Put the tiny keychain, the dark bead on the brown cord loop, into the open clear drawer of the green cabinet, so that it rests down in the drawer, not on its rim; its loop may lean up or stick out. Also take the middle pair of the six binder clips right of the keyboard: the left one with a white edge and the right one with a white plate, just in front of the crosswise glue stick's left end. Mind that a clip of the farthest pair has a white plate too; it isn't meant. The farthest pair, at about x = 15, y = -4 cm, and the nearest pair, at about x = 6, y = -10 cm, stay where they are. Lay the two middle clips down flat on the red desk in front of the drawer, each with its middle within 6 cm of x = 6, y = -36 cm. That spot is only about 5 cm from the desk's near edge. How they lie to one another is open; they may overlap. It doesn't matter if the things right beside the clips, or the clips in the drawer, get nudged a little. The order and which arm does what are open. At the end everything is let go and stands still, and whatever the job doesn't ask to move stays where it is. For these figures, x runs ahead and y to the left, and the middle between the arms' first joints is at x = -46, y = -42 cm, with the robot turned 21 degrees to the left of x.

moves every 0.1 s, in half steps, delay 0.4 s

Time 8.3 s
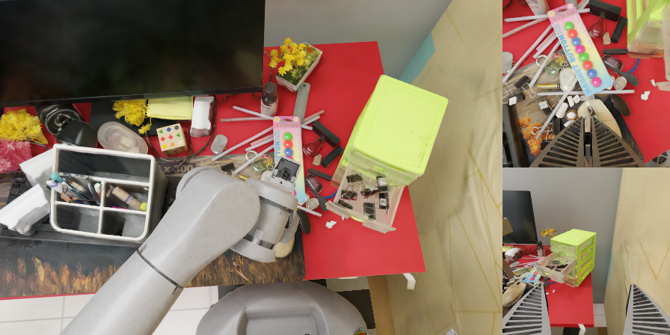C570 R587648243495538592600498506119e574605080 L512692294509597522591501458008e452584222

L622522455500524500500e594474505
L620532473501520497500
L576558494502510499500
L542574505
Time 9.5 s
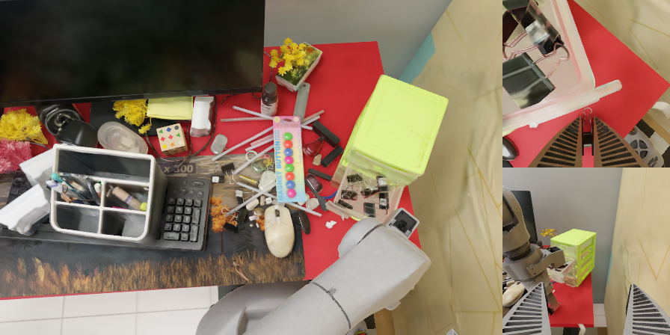C570 R587648243495538592600498506119e574605080 L557709278515597518575500434017e489584221

hold
hold
hold
hold
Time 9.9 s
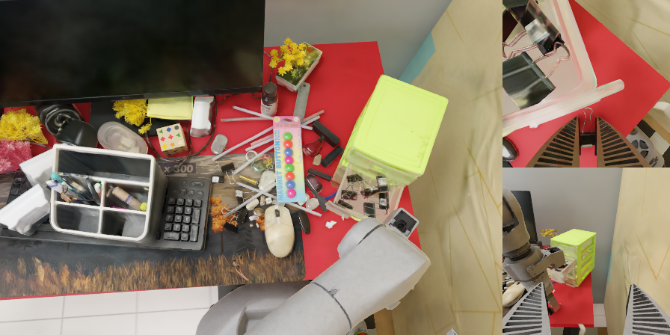C570 R587648243495538592600498506119e574605080 L557710278515597518575500434022e489584221

hold
L499482498
L499466496
L494434494
L489410491
L449424513503512501500
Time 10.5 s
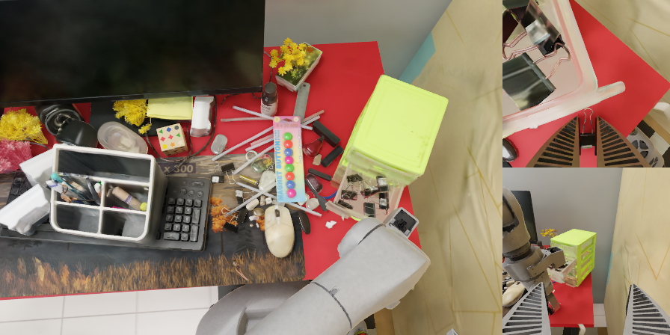C570 R587648243495538592600498506119e574605080 L557709278515597518575500434022e489583221

L411448529503522503500
L380476550504524505506e422440513
L375494556503526503506e431438508
L375494567506526500507
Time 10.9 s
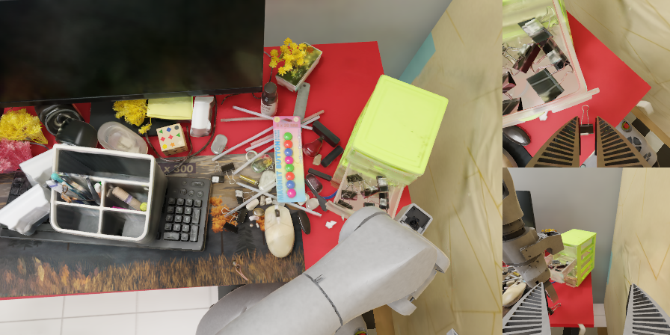C570 R587648243495538592600498506119e574605080 L557695277517597517574499433022e481580223

L380494563504526501505
L378496559504526501506
L383494560504526501505
L383498560504526501506
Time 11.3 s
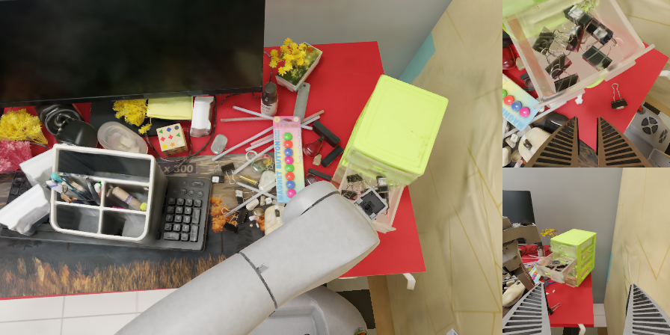C570 R587648243495538592600498506119e574605080 L535693284518597515560501420028e467571226

L383498562504526501500
L394498554504524501505
L404500548504520501500e482520497
L431502533503514501500e489522497
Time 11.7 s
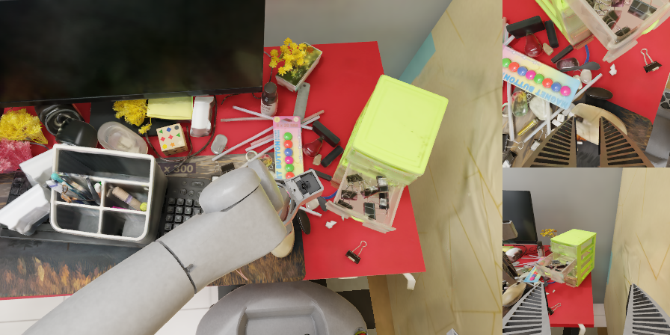C570 R587648243495538592600498506119e574605080 L511694295520597513543503410034e457565225

L451510516500508500500
L477508506
L491504503
L497504499
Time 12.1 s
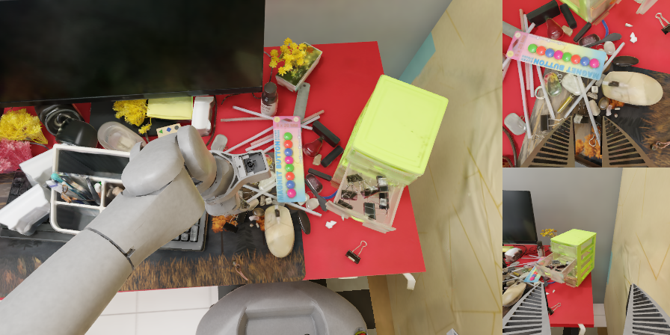C570 R587648243495538592600498506119e574605080 L492694305521597512528506404039e454565224

L496504499
L497504499
L497504499
hold
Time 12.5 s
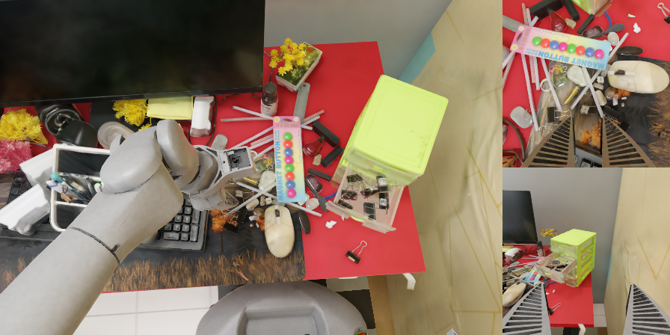C570 R587648243495538592600498506119e574605080 L488694307522597511525506403039e454568224

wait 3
L501514504
L505528509500498500500
L510542511500496500500
L514550510500494500500
L512544504
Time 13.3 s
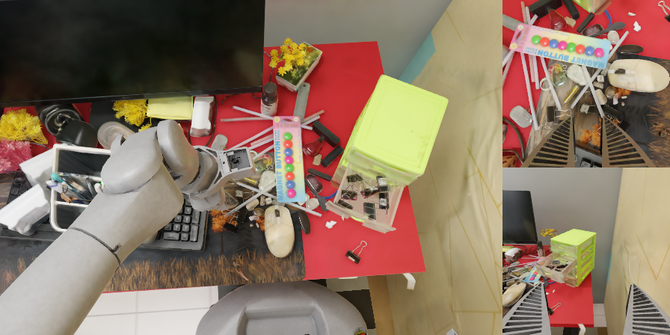C570 R587648243495538592600498506119e574605080 L487695307522597511525506403039e455569225

L510534499
L509518495
L511510490
L506510494
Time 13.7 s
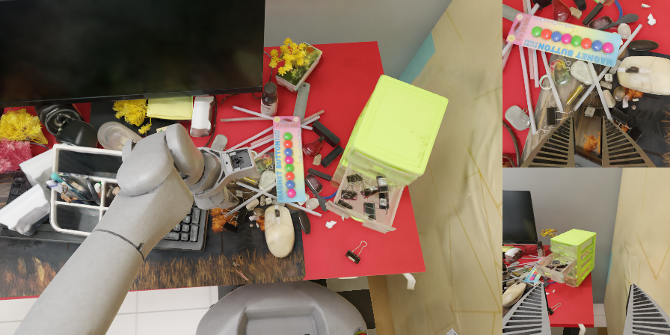C570 R587648243495538592600498506119e574605080 L488703309521597512528506404039e462575225

L503512497
L504510499499500498496
L506506500
L504502501500500500492
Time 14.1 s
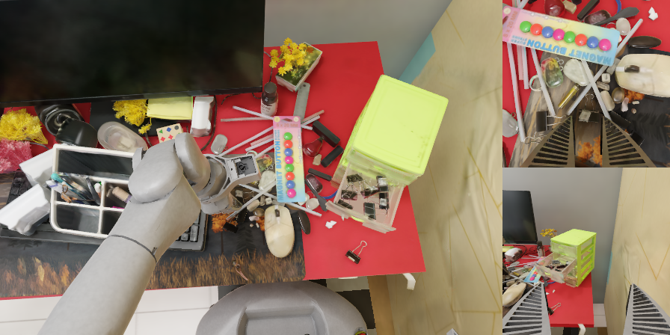C570 R587648243495538592600498506119e574605080 L489707308521597512528506404039e465578225

L504500501500500500492e491498499
L503498501502500499492
L498506494500498500495
Le504498501
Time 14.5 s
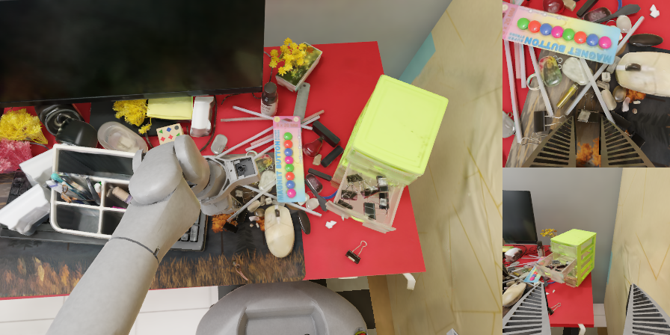C570 R587648243495538592600498506119e574605080 L489709307521597512528505404034e466580225

Le509498501
L500500500500500500506
L500500500
hold
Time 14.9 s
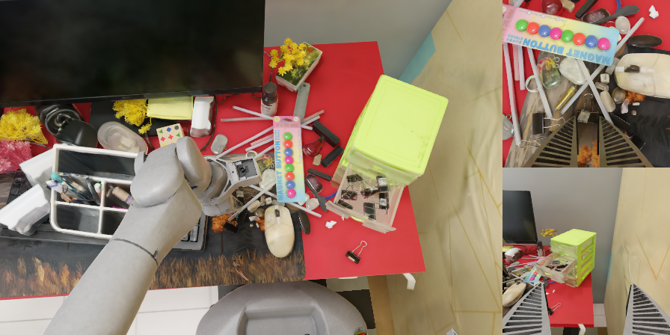C570 R587648243495538592600498506119e574605080 L490709307521597512528506404029e464580225

hold
hold
L499490504
L495482510
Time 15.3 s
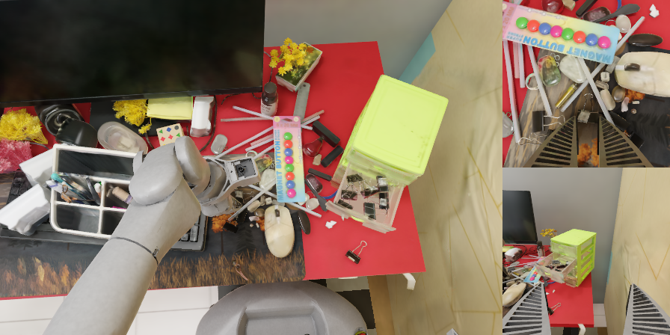C570 R587648243495538592600498506119e574605080 L489709307521597512528505404029e465580225

L497460511e484476503
L505442509
L504444507
L501456508
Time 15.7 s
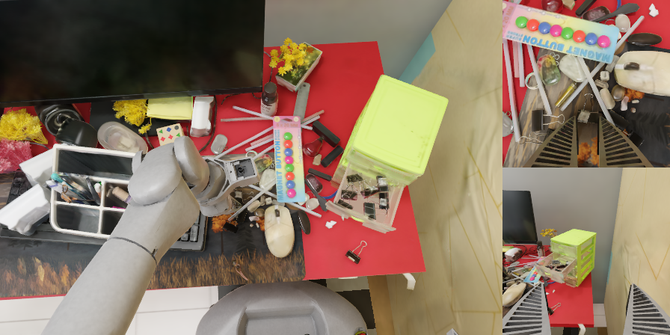C570 R587648243495538592600498506119e574605080 L488708307521597511528505404029e465579225

L503476508
L506486506
L508492504
L506494506
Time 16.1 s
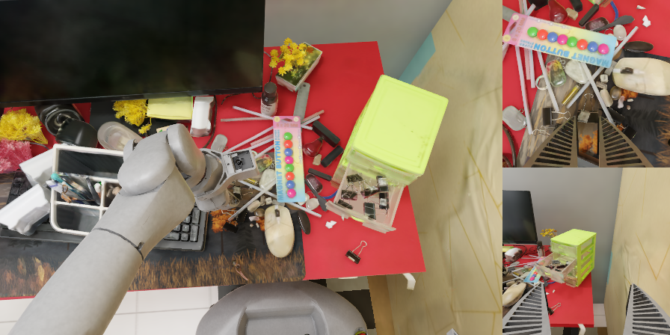C570 R587648243495538592600498506119e574605080 L488700307521597511528505404029e461573225

L506494506
L508494504
L503498501
L497498503
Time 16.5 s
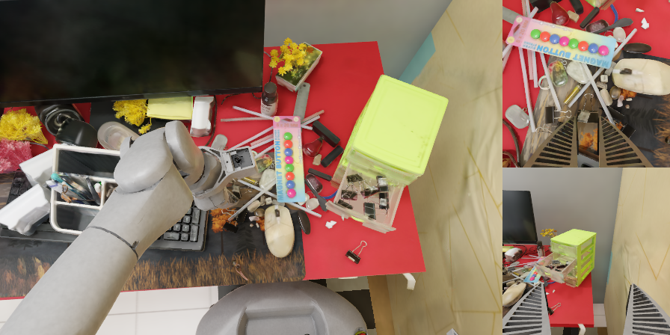C570 R587648243495538592600498506119e574605080 L488699308521597511528505404029e459571225

hold
hold
hold
hold
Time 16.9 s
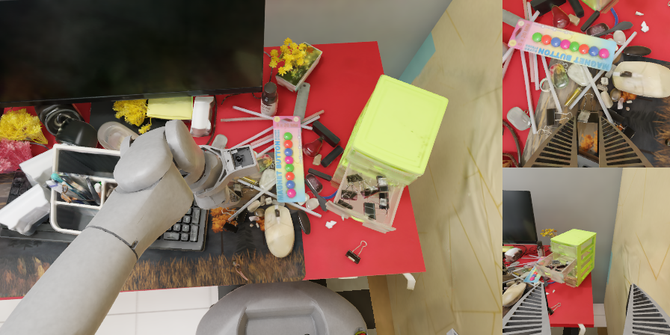C570 R587648243495538592600498506119e574605080 L489698308521597512528505404029e459571225

hold
L513492489
L525486479
L553470462499498498500
L569462448499496498500
L590470434499490498500
L599484429498484501500
